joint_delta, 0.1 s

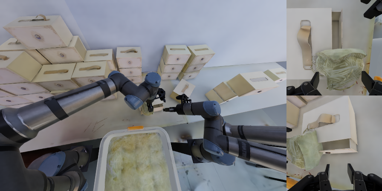R joints -27 -66 -150 -20 89 57, 299 -207 168, 28 48 -83, 15 -88 -46, 42. L joints -135 -109 -89 -72 90 34, 336 -55 194, 0 -1 -100, -98 -17 0, 87. Camera 89 17 785, 49 -6 -87, -5 -100 4

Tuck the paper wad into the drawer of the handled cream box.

R500500500500500500501 L500495490515500499499
